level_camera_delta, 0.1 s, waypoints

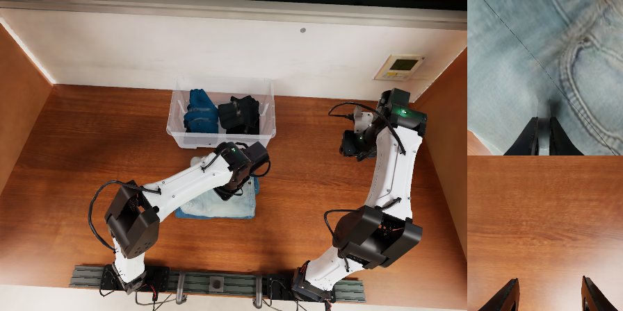R 354 656 352, 0 97 24, 100 1 -4, 41. L -4 762 270, -9 99 11, 72 -1 69, 9. Camera 893, 2 89 45, 100 -2 0

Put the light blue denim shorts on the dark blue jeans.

R501500500500501500501 L496505498497499502491
